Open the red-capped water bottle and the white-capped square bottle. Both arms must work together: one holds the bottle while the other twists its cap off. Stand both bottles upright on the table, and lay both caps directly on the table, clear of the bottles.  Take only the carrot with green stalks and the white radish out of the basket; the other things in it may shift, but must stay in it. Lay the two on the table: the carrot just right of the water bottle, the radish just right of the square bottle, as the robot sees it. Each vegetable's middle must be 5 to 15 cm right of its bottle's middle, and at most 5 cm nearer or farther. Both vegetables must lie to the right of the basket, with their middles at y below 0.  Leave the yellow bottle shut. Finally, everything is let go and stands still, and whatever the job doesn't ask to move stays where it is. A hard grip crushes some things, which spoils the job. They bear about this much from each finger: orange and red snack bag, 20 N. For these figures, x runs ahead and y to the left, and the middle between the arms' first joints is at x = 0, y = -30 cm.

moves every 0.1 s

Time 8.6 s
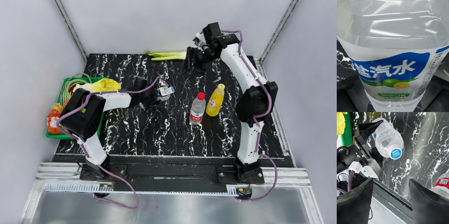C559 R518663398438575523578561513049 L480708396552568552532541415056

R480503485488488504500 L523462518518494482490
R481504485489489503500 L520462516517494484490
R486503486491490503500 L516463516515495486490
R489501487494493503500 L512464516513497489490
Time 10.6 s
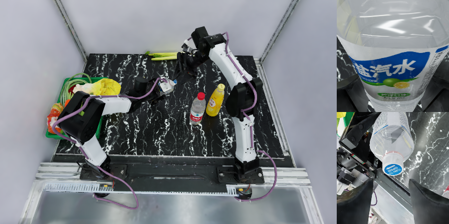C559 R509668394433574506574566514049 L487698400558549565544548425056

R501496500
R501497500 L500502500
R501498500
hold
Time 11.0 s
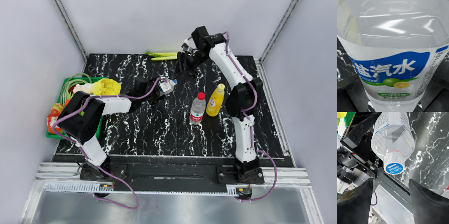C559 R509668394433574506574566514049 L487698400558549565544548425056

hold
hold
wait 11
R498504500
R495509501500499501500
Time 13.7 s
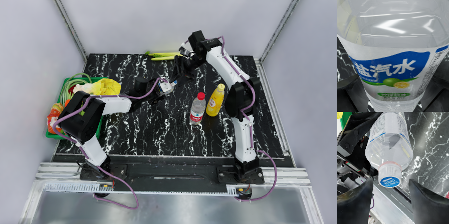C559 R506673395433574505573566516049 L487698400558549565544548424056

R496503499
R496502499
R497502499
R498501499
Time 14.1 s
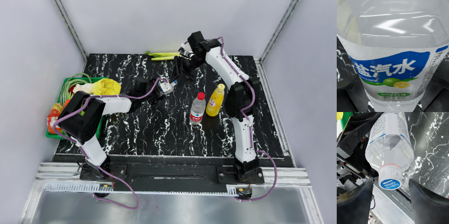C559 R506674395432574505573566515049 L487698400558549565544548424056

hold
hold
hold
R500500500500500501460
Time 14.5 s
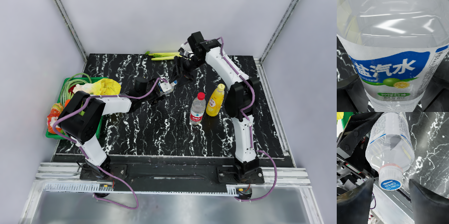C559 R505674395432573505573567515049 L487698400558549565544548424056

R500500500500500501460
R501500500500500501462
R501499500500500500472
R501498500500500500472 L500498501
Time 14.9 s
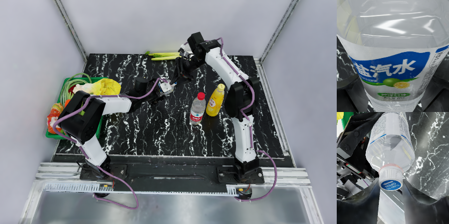C559 R505675395432573504573567514028 L487699400558550565544548424056

R501498500500500500472 L500498501
R501498500517483499490 L500498501
R501498500533466498490 L500498501
R501498500549450497490 L500498501
R501497501557442497490 L500498501
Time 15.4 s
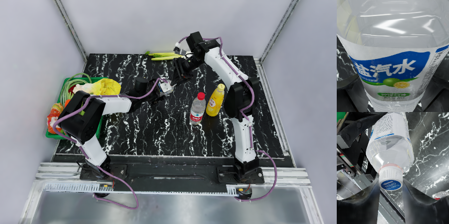C559 R505675395431572504564559549028 L486699400557551565544548424056

R501497500562438496490 L501498501
R501494500564436496490 L502496502
R501494500565436495490 L502496502
R500494500565436495490 L502496502
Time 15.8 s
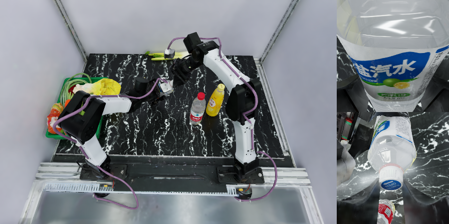C559 R506675395430572504520514597028 L487699399558550564543548423056

R499495500565436495490 L501497502
R499496500564435495490 L500497502
R497497499564435495490 L499498502
R496499499563435494490 L499498502
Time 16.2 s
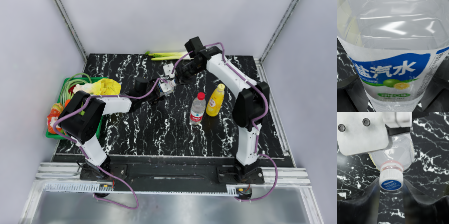C559 R507674395430571505463458583028 L487699400558550564543548424056

R500495498546452495490 L500498501
R504491497529469496490 L500498501
R513484497515483497490 L500498501
R522477495507491498490
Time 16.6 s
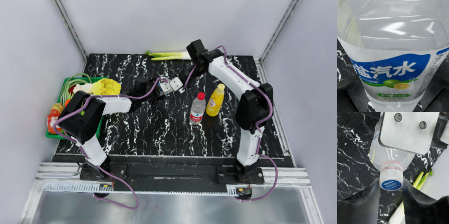C559 R506672396430572505440438550028 L487698400558549565544549425056

R519479493503495498490 L500501499
R517481493 L499503498
R510487493 L499503498
R505489495 L498504498
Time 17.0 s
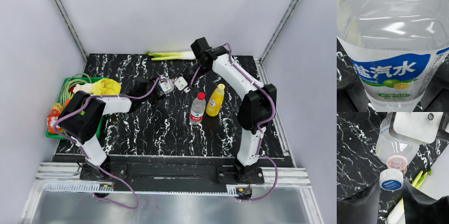C559 R510670394432573503437439549028 L487697401558548566544549425056

R504489498 L498504498
R503488498 L498504498
R503489499 L499503497
R503493500 L499504497
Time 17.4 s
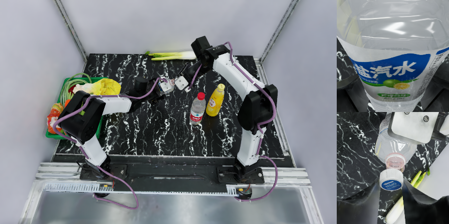C559 R511668394432573503437439548028 L487697400558548565544549425056

R502496500 L499503498
L498502498
L499502499
hold
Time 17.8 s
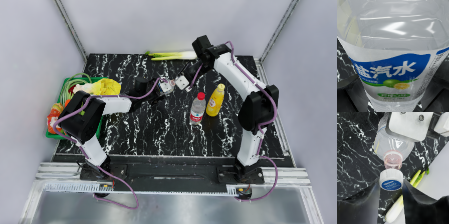C559 R511667394432573504437439548028 L487698400558549565544548424056

hold
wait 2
R499502490498507497490 L493497508502495495490
R497504478495513493490 L486495515503490489490
R498506468493519489490 L481493522505486484490
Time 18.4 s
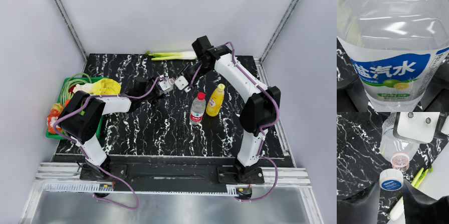C559 R511666391433574506439441552028 L486696402557546568549547427056

R497509462491522486490 L476494525507483482490
R501517464491525485490 L475499523506482481490
R507525468490528484490 L477501521506483481490
R513533468489530483490 L477498522506482480490
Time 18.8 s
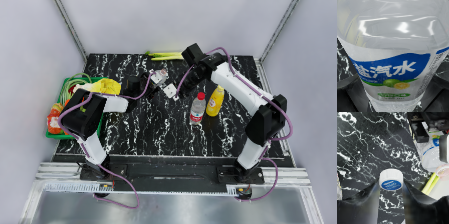C559 R509667377443582509443453567028 L479694410551533579568540439056

R515535469490531484490 L476496523507482480490
R517536469492530485490 L476497522508482480490
R519537470493529486490 L475499520508482480490
R516529481496524489490 L480502513506486485490
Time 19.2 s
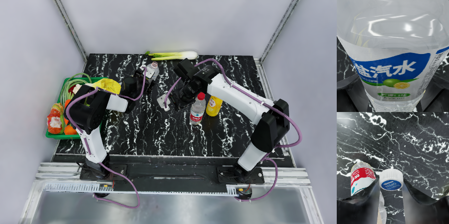C559 R512676365458590511454468583028 L473693418542520589584530454056

R516530483496523489490 L481502512506487485490
R517532482496523489490 L480502513506486485490
R515530482497520490490 L482504511505488487490
R518532478496521490490 L479508513505487486490
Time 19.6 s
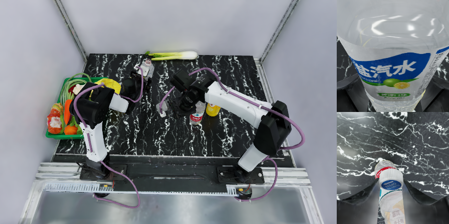C559 R516683358468594512467477592029 L468695422533513594591520465056

R519532479497522490490 L479505515507486485490
R518528483498519492490 L482502513507487486490
R519531481497520491490 L483503513508486485490
R521533481497521491490 L485499514510486484490
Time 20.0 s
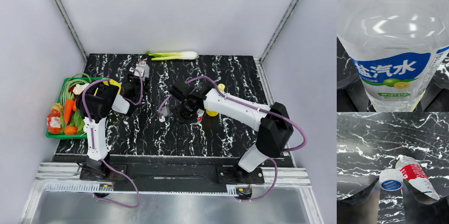C559 R520690352475596511479484597029 L464699425524510597596511475056

R519529484497518491490 L487496513510487486490
R521532482496519490490 L490502508508491490490
R522533482496520490490 L493503504507494493490
R522533483497518490490 L496502502506497496490
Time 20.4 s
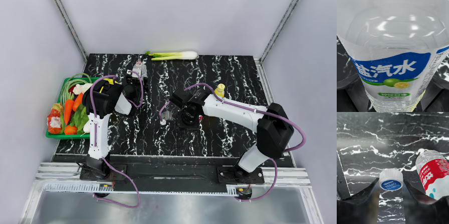C559 R525698345484598507497492600029 L462702428515503599599502485056

R525536481496519489490 L497503501505498497490
R523535483496519490490 L498501501504498498490
R520532486497517491490 L498499501504499498490
R519533488497516490490 L498499500503499499490
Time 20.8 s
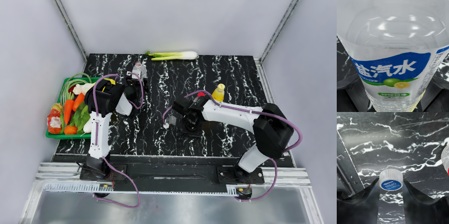C559 R531705340490599503513498599029 L462704428514501599599501486056

R516532491497516490490 L498499500503499499490
R516533492496515489490 L498499500503499499490
R517532492496513489490
R514528494498509491490
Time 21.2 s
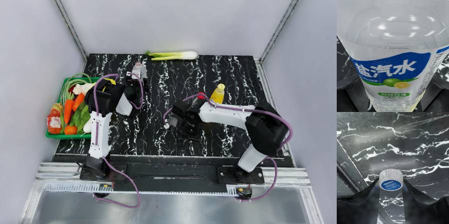C559 R532711337494600500524501597029 L461703428514500599599501486056

R513525496499506492490
R512524498500504493490
R511524498500503493490
R512523498500502493490
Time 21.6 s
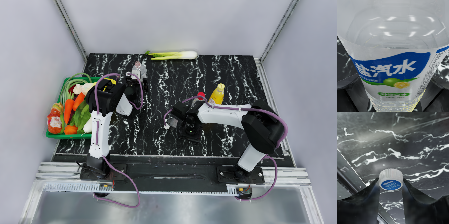C559 R532714337495600499527502596029 L461703429513498599599500487056

R512522498500502493490
R512522498500502493490 L500502499
R513519498500502493490 L500503499
R513517497500501493490 L500502499
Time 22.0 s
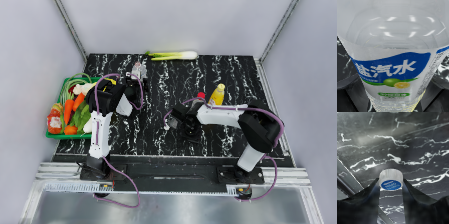C559 R532716337495600500528502596029 L461703429513498599599500487056

R513515497500501493490 L500502499
R513514497500501493490 L500502499
R514514497500501493490 L500502499
R514514497500501493490 L500502499
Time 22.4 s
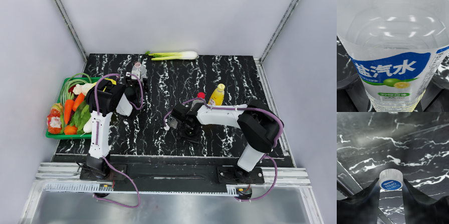C559 R532718337495600500528502596029 L461703429513498599599500487056

R513512497500501493490 L500502499
R508507499500501495490 L500502499
R503502501 L500502499
L500502499
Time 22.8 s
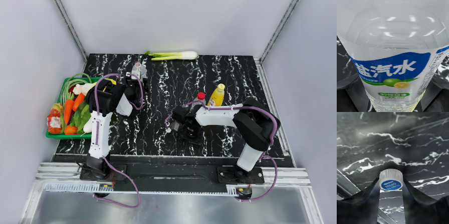C559 R535720336501600499529501596029 L461703429513498599599500487056

L500502499
L500502499
L500502499
L500502499
hold
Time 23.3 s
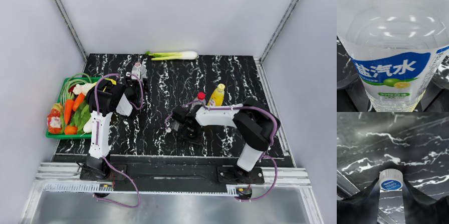C559 R535720337501600499529500596029 L461703429513498599599500487056

hold
hold
R499499500500500500522 L500501499500500500533
R499499500500500500522 L500501499500500500533
R499499500500500500520 L500501500500500500531
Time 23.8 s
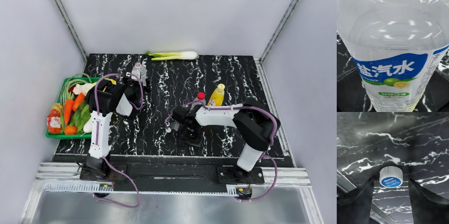C559 R535720337501600499529500596048 L461703428513498599599500487086

hold
hold
hold
hold
R499485501500502501500 L499493486
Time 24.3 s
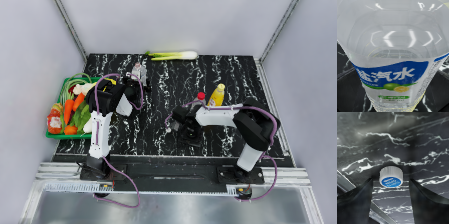C559 R535720336501600499530500596049 L461703428513499599599501487088

R499470501501504501500 L497487473
R498470501501504501500 L497484474
R496461502504510503500 L498465475505500499500
R497457501505516503500 L501454474508500498500
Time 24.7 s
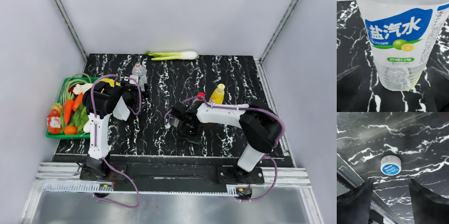C559 R534714337500600500533500594049 L458706420512505599599502488088

R499464500505515502500 L501462476507500498500
R497459502506518502500 L502455471500498499500
R497457502506521502500 L503450466493496499500
R496450505507525502500 L497440457485494500500
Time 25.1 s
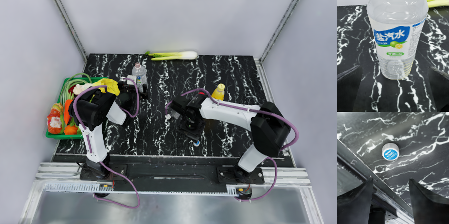C559 R532701338498600505551496586049 L459691409511505599599501489088

R495446507508527503500 L492436456479493500500
R499447508508528503500 L474456460471492502465
R502450508507529502500 L461476464463492505465
R506457508506526501500 L453495472460494505474
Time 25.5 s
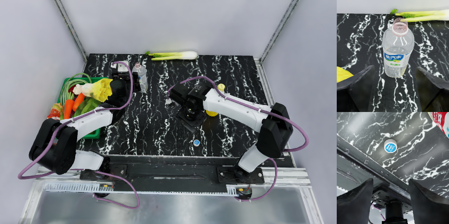C559 R528687341496599513570493571049 L454668401506516599600497495054

R508463510505524501500 L446501475462495504500
R510468511505522501500 L448502478466497502500
R509478508504516500500 L471510480474501501500
R508479510504515500500 L477512483476503499500
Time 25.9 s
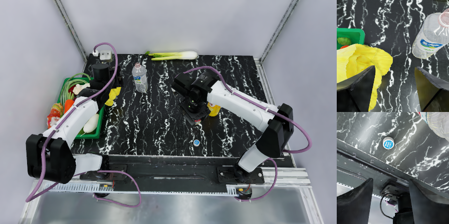C559 R529678344497599517583493556049 L437666397496542591600499505053

R508479512504515501500 L474509488479503498500
R508476516504517502500 L465502494480503498500
R507482515504514501500 L470498496485502499500
R508484514503514500500 L474500494486504499500
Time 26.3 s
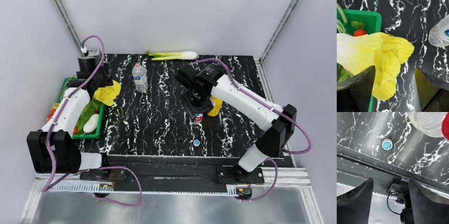C559 R530671347497598520590494544049 L424668396493557582600498509053

R508485515503515500500 L474503492485505498500
R509481519503517500500 L466502493485504498500
R508484517503514500500 L471500495488503499500
R507485517503514500500 L474502493488505499500
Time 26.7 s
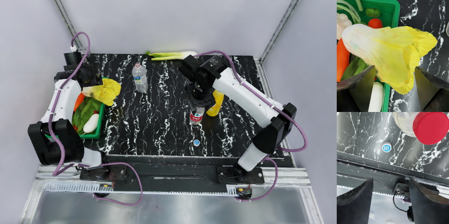C559 R532666352498597522595495531049 L412671395493568573599498512053

R508486516503514500500 L475504491488506498500
R508483520504516501500 L467505491487505498500
R507486518504514501500 L471503492489503498500
R507487519503514500500 L474505490489504498500
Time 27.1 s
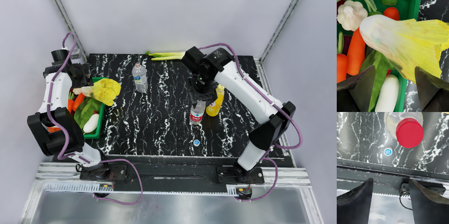C559 R533662356499597525598497518049 L401674394493577564599498514053

R506488520503515500500 L475506490489505498500
R506487524503517501500 L469508489488505498500
R506490520503514500500 L473506490490504498500
R507493521503514500500 L474508489489504498500
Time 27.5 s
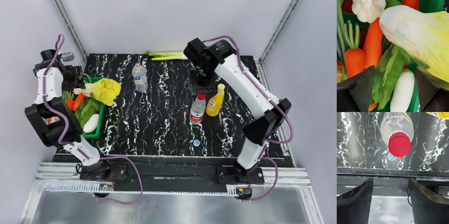C559 R533658362500597526600499504049 L390678391493584554599499515053

R507495523503515500500 L475508488489504498500
R507496528504516501500 L471509488488504498500
R507497525504514500500 L475507489490503498500
R505498516503509499500 L479507488490503498500
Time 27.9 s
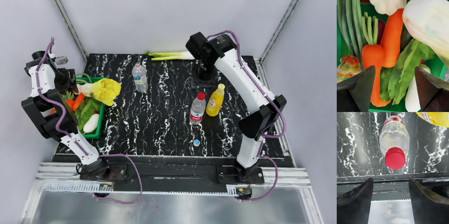C559 R534658368502596527600500491049 L381683389494589545599499516053

R504498509503505499500 L484504490491504498500
R504498506502503499500 L485502491492504498500
R504498505502502499500 L486502491493503499500
R504498505502502499500 L488501490494502499500
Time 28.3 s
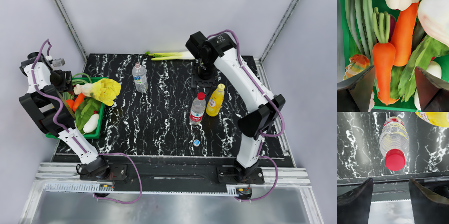C559 R534658369503596527599500489049 L375686388495592539599499515053

R504498506503502499500 L491499491495502499500
R503498505503502499500 L492498493496503499500
R502499504 L492498494496502499500
R501499503 L492498494496502499500
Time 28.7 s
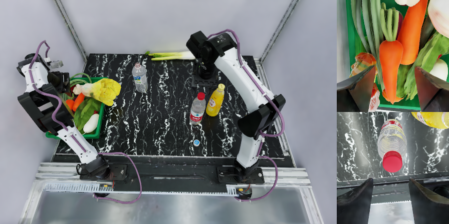C559 R535657369505596528599499487049 L373687386496593536599499515053

L493498494496502499500
L495497495496502500500
L498496495497502500500
L499495496
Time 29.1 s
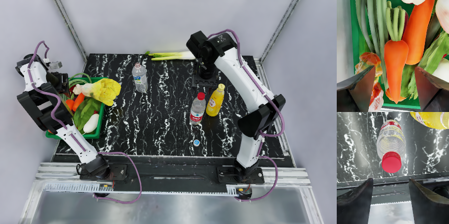C559 R536657370505596528599499487049 L371688386495594534599500515053

L500494496
L501494497
L501494497
L501495497
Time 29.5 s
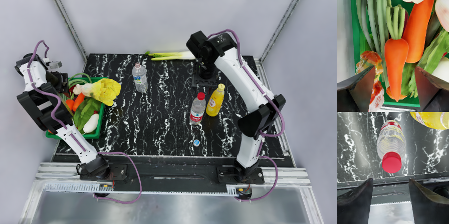C559 R535657370505596529599499487049 L371687385495594533599500514053

L501497498
L501500498
hold
hold
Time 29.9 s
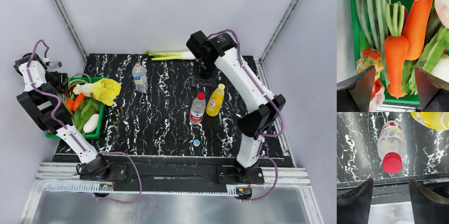C559 R535657370505596529599499487049 L371687385496595532599500513053

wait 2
L501506500492500498500
L501512499484501497500
L502518498477501496500
L506522492472502496500
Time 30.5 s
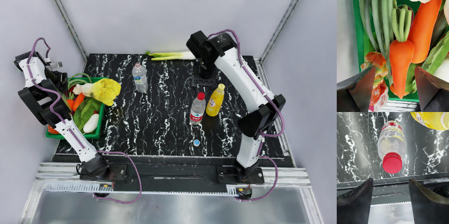C559 R535657370505596529599499487049 L369690387498598521599499512053

L511523488476502496500
L508523485482500498500
L508522485489499499500
L506522490494499500500
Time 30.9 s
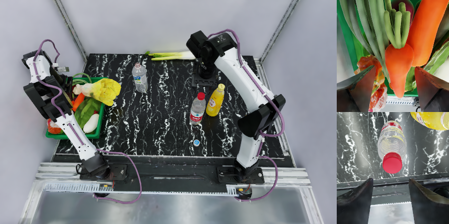C559 R535657370505596529599499487049 L370696386501600506599499510053

L506524492495499500500
L504522496497499501500
L502515499
L503511500
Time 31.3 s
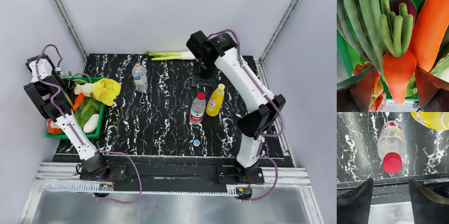C559 R535657370505596529599499487049 L370701384501600503599498510053

L504507499
L504506499
L505506498498499500460
L505506497498499500460
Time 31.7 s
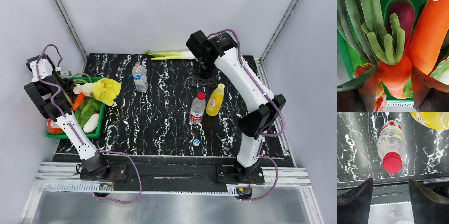C559 R535657370505596529599499487049 L370702384501600504599499511042

L505505498498499500460
L504505497499499500460
L503505497499499499460
L503482497
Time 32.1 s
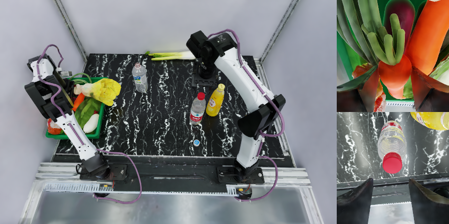C559 R535657370505596529599499487049 L371702384500600503599500511041

L503458497
L502458498
L502467497
L506487491497499498490
